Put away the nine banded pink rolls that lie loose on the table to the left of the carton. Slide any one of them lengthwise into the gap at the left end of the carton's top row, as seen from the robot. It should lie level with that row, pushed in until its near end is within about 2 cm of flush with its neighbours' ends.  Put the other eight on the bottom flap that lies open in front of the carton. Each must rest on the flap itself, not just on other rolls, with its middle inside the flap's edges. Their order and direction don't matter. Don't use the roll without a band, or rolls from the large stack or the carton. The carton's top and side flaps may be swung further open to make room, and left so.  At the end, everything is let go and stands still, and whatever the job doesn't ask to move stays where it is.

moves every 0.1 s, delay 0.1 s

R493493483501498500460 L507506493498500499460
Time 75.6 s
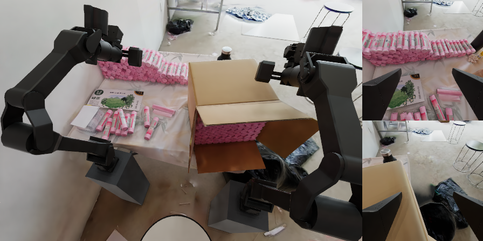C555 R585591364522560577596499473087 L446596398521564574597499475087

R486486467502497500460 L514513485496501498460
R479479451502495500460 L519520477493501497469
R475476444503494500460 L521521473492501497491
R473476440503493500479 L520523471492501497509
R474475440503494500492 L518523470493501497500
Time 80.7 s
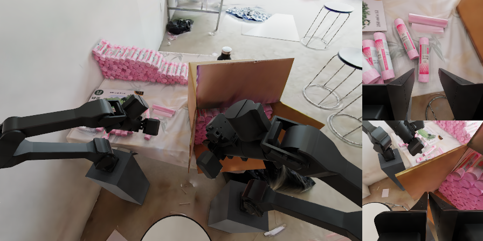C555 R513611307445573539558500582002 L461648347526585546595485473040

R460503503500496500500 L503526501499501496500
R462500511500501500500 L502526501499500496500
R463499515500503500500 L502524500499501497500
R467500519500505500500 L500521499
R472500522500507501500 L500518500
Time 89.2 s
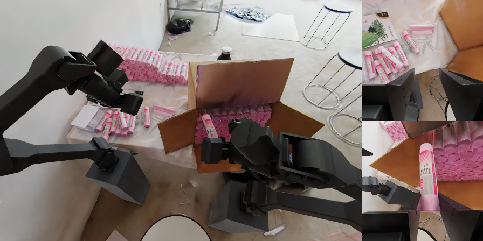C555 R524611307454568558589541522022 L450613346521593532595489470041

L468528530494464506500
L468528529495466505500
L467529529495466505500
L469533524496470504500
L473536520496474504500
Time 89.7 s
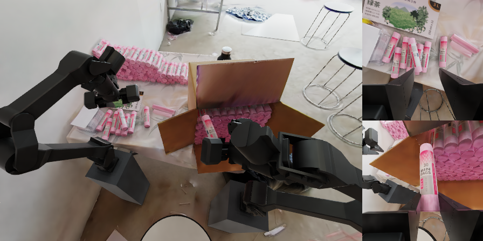C555 R524611307454568558589541523022 L435628360494596528596497529041

L482536511498484503500
L489534504499491502500
L495520500499496501500
L497506500
hold
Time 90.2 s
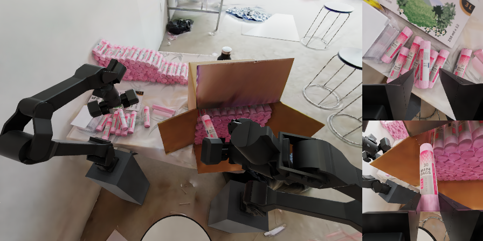C555 R524610307454568558589541523022 L430640363487596525590501544041

hold
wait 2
R496502506499502500500
R492505511497503500500
R491505518498504500500
R492505523499504499500
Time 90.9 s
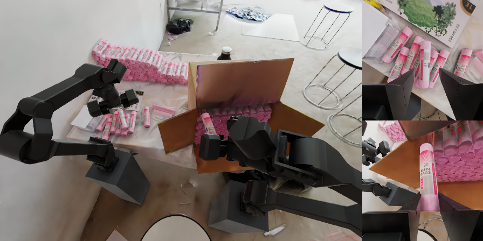C555 R522611311455568558589543518022 L430640363487596524590501544041

R493504524500504500500 L500508501
R493505523499504500500 L499516502500501499500
R492506521499504500500 L498525501
R492506520500504500500 L499527502
R494506518500503499500 L499527503
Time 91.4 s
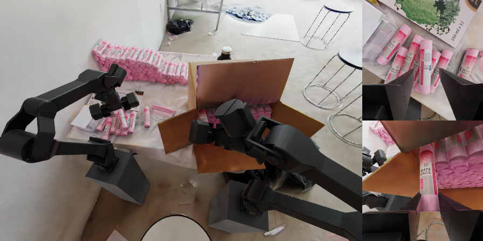C555 R518614322460569560590542511022 L429648364488596524590501543041

R494506517500503499500 L499526502500501500500
R494505516 L499522501
R495505516500503500500 L499518500
R497503511 L500511500
R499501505 L500506499
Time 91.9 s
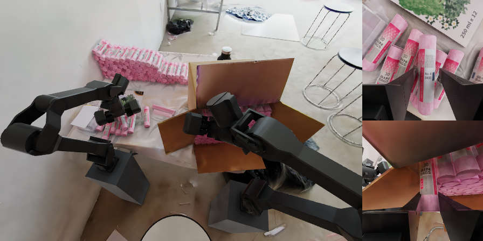C555 R516617330463569562591541507022 L429657365488596524590500543041

R500502501500500500514 L500503499500500500475
R499503500500499500512 L500502499500500500475
R500503498500499500507 L501501499500500500487
R500500497 L500500499
R501499491 L500489499
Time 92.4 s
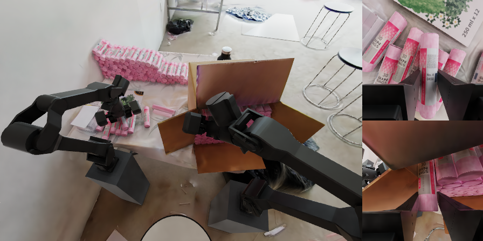C555 R516617330463569562591541508031 L429658365488596525590500543021

R502499485501501500500 L500479500
R503499479 L501467501500500500505
R504499476502501500500 L500462500
R502500483501501500473 L500475500
R502502493500501500473 L500491500
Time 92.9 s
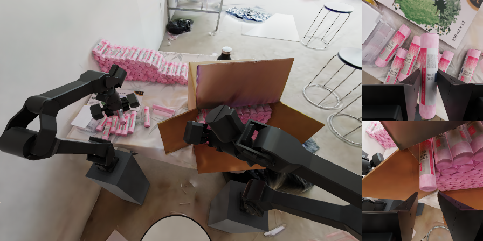C555 R517616321464568564591541508019 L429644365488596524590501543021

R500502500500500500487
R500502502500500500506
R499502506500500499506
R499502509499500499505
R499501512500500500505
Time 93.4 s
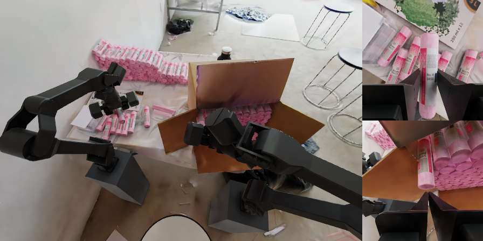C555 R517617322464568564591541507001 L429644365488596524590501543021

R499501514500499500505
R498502515500499500505
R498502515500500500505
R498501515500500500505
R499501515500500500505
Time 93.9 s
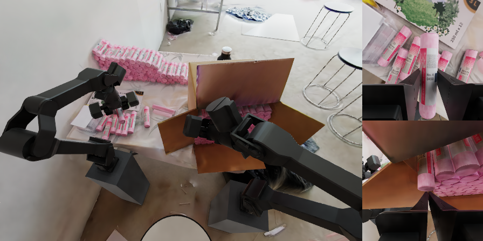C555 R516618329464568564591541507001 L429644365488596524590501543021

R499501509499500500505
R499501504500500500505
R502498491500500500505
R505497480500500500505
R512493473501498498505
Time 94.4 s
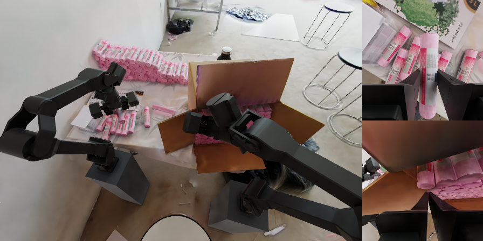C555 R516618330464568564591541508001 L429644365488596524590501543021

R517493470501497496505
R523489473502495493505
R526487476503493491505
R517492487502496494505
R506497495501498498505
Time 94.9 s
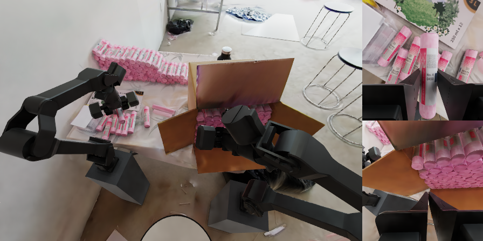C555 R526612316465569563594531517001 L429644365488596524590501543021

R500500500500500500505
R500500500500500500505
R500500500499500500505
R500500500500500500505
R500500500500500500505
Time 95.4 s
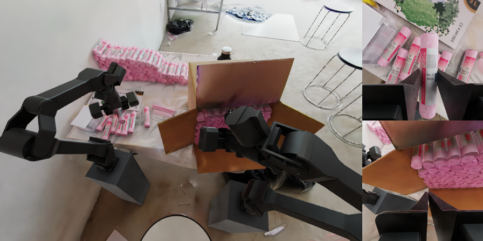C555 R526612317465569563593532516001 L429644365488596524590501543021

R500501500500500500505
R500500500500500500505
R500501500500500500505
R500500500500500500505
R500500500500500500505
R499499500500500500505
R500500500500500500505
R500500500500500500505
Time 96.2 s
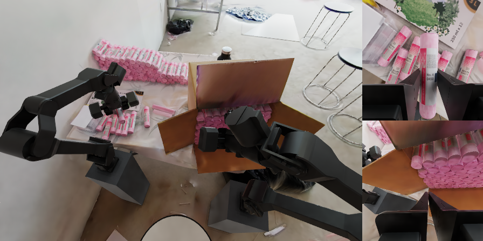C555 R526612317465569563593532517001 L429644365488596524590501543021

R501500500500500500505
R500500500500500500505
R500501500500500500505
R506488501500500500505 L510485496501504498500
R513477502500501500505 L520469492502508496500
R526470510501506499540 L533457484503512492500
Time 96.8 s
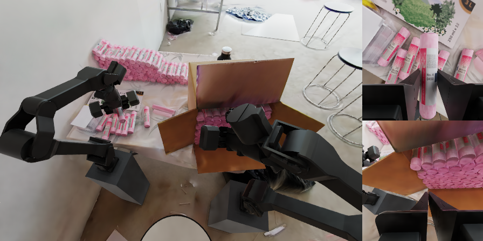C555 R529607317466569563594532516001 L433639363491596526592499538021

R536470517503511497540 L540455476504516490500
R550475523505519495540 L544453469504518489500
R557481523506523493540 L543453465504518489500
R562485517505525491536 L543452464504517488500
R562485511504524491518 L542452465504516488500
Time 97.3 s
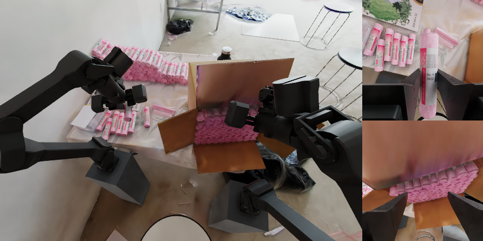C555 R550596325490566575596525491077 L451618350514594531597481512021

R563484502503524491500 L543453465503515488500
R563485495502524490500 L545454465502513488500
R561484486501524489500 L549459464501511488500
R560485480500524489500 L552463463500509488500
R557484472499524489500 L556475463499507490500
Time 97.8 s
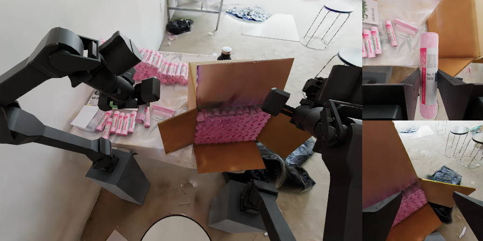C555 R581589323533561572587510452086 L474596332540587528592462489021

R554484466498525489500 L560484464499505492500
R531490479498515493500 L563501468500502496500
R510497493499505498500 L564511471
L564522477501498500500
L564527481500497500500
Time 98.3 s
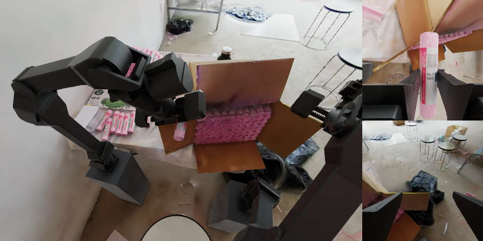C555 R598584314557557559573499431086 L507596315548584526588454484021

L563533488500495500500
L562534492500495499500
L561537496499494499500
L560539498499494499500
L558542503498493498500
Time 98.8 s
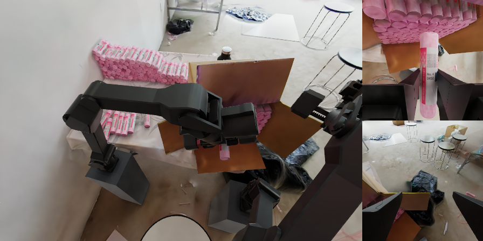C555 R598584314556557559573499431086 L538614310546584530589454492021

L556545506498493497500
L552549509498494497500
L549551510498494498500
L541550510498495498500
L535549510499495498500
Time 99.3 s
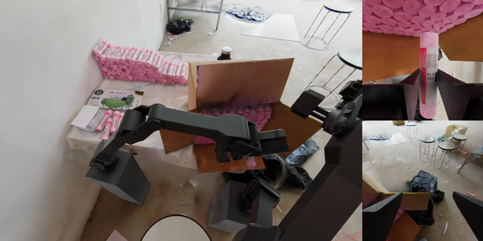C555 R598584314556557559573499431086 L563640314545583532587451503021

L528543508499497499500
L523538506
L519527503
L516522502
L509510501
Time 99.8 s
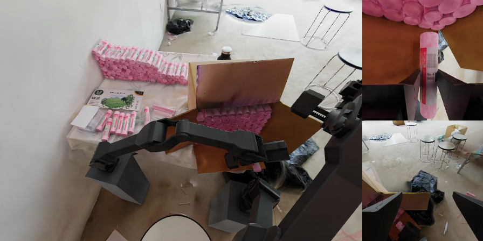C555 R598584314556557559573499431086 L574658316545583533587451507021

L503502501
hold
hold
hold
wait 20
L500499501500499499514
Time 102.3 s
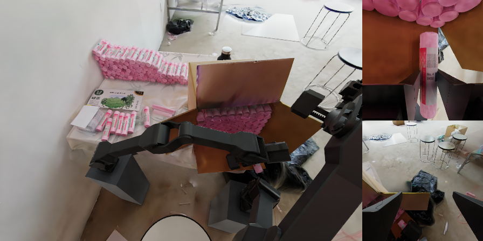C555 R598584314556557559573499431086 L575658316545583533587451506021

L500498500500499499513
L494488500500500500508
L487477498
L477463497
L471454495500501501500
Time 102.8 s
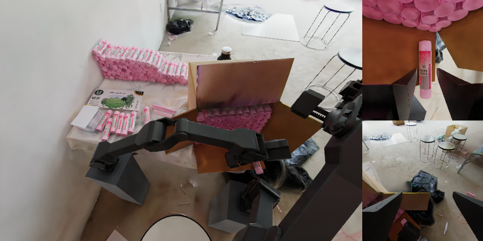C555 R598584314556557559573499431086 L571652316545583533587451506034

L462449495501502502507
L456447495501502503507
L449450496501502504500
L447452496501503504500
L445456499501503503500
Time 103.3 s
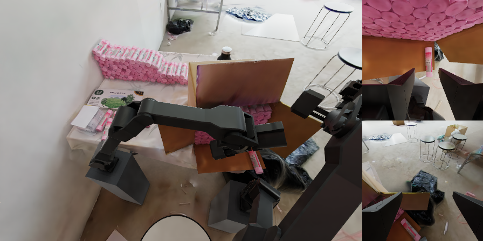C555 R598584314556557559573499431086 L551626314543584532589454503040

L444457502502503503500
L442459505502502502500
L441460507502502502500
L441462512502502501500
L441462516502502501500
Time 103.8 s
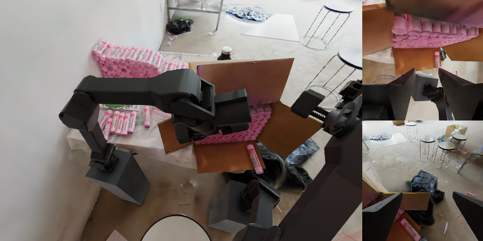C555 R598584314556557559573499431086 L520602317541585533590457498040

L442469524502501502500
L441475530503500502500
L444495538502498506500
L448511542500497510500
L454530544498496513500
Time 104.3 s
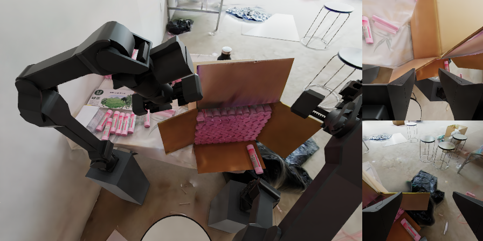C555 R598584314556557559573499431086 L492594334534587535593464498040

L459540543496496513500
L463547541495496513500
L465549540495496512500
L466549539495495511500
L466549540496495510500
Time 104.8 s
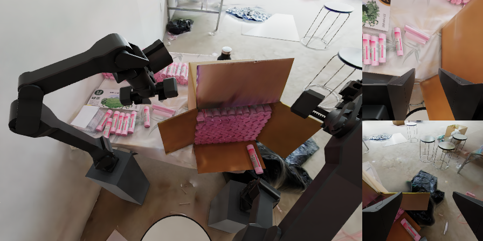C555 R598584314556557559573499431086 L473616354513595530598484508040

L467549538497495510500
L468548536498496510500
L473544529499497508500
L476543523500497507500
L484538513500499504500
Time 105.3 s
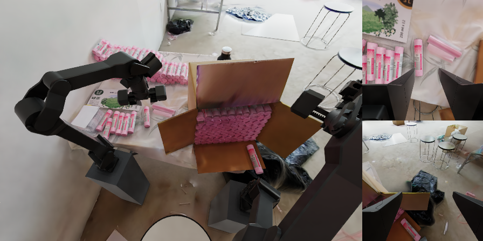C555 R598584314556557559573499431086 L459638370497596527599499514040

L490534506500499503500
L496519501
L498507500
hold
hold
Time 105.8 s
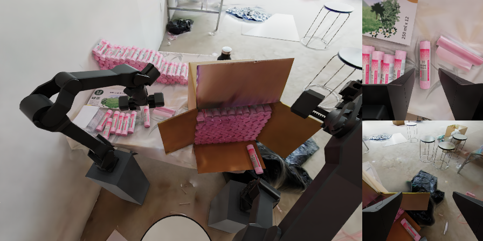C555 R598584314556557559573499431086 L457647372495596527599501515040

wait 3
L500508501
L500516501
L499524502
L498527502
L499527502
L499525502
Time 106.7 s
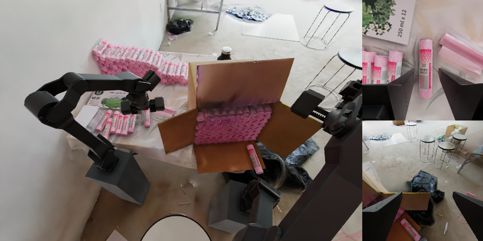C555 R598584314556557559573499431086 L456656373495596527599501516040

L500521501
L500518500
L500510499
L499505499
L500502500499501500477
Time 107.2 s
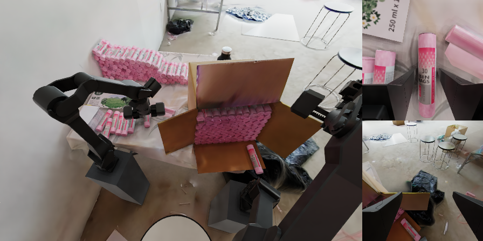C555 R598584314556557559573499431086 L456664373495596527599501515040

L500503499499501500477
L500501500500500500489
L499500499500500500495
L499490499500500500495
L499480499500500500495
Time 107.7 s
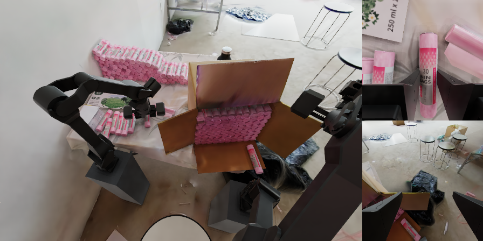C555 R598584314556557559573499431086 L456664373495596527599501515022

L500467501500500500505
L500462500
L500475501
L500492500
hold
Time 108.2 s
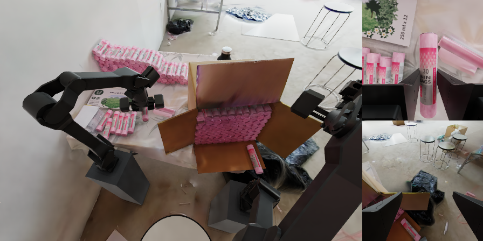C555 R598584314556557559573499431086 L456651373495596527599501515022

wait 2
L503485492499502498500
L506468485499505497500
L511454473500510494500
L512450463500513493500
L514448457501514491500
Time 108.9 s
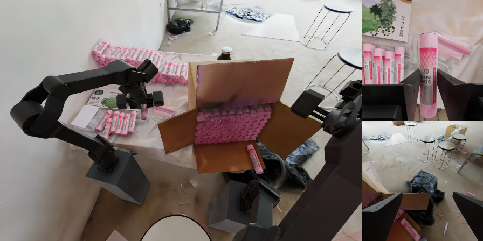C555 R598584314556557559573499431086 L460635364505596527600494503022

L513449454501515491500
L513448454503514490500
L514448454504513490500
L519447456505511488500
L522447458504510487500
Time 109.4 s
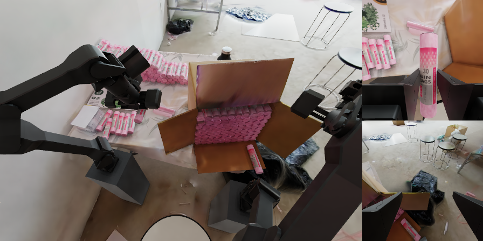C555 R598584314556557559573499431086 L467610342527592528595478479022

L530451459502508486500
L536455460501506486500
L547470461499503488500
L554482461497502491500
L558503465497499497500
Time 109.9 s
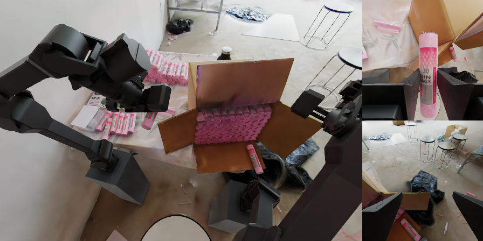C555 R598584314556557559573499431086 L487592322548584525587459471022

L559514468497497499500
L559527474498495502500
L557532478498494502500
L557538485499493502500
L557539489499492502500
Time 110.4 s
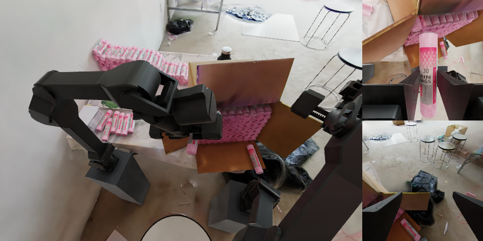C555 R598584314556557559573499431086 L515605309544586526590461479022

L556541495498492501500
L556541499498491500500
L555542505498491499500
L554544508498491499500
L550547513497491498500
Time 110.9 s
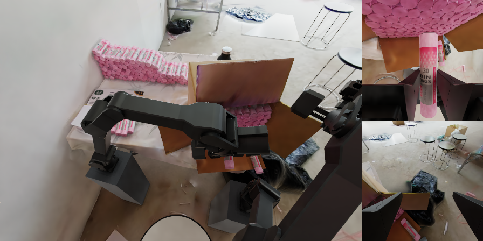C555 R598584314556557559573499431086 L540624308539587530592462493022

L547549515497491498500
L540548514498493498500
L533547512499494499500
L526541508499496499500
L523535506
